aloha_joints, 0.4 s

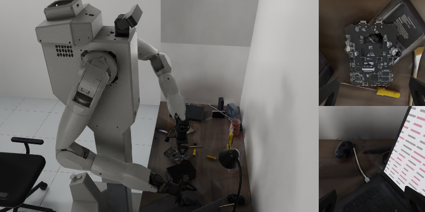R joints 26 -3 -1 97 -4 -1 0, 452 -246 115, 94 -1 -35, -1 -100 0, 89. L joints 40 46 -89 -100 -52 -14 63, 372 136 81, 0 0 -100, -16 99 0, 89. Torso joints -114. Base. Camera 376 -1240 1334, -8 82 -56, 100 10 0
[0.693, 0.802, -1.558, -1.753, -0.906, -0.243, 1.098, 0.99, 0.462, -0.058, -0.012, 1.691, -0.064, -0.015, -0.003, 0.99, -0.114, 0.000, 0.000, 0.000]

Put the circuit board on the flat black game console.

[0.686, 0.789, -1.560, -1.728, -0.912, -0.243, 1.085, 0.99, 0.462, -0.058, -0.012, 1.691, -0.064, -0.015, -0.003, 0.99, -0.114, 0.000, 0.000, 0.000]
